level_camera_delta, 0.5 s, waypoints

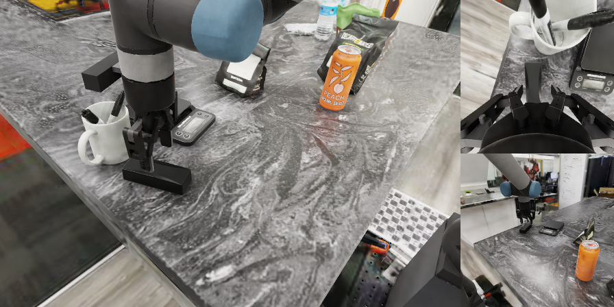R -107 354 409, 0 100 0, 29 0 96, 64. Camera 416, 4 65 76, 100 -6 0

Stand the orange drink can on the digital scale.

R620443669500492500501
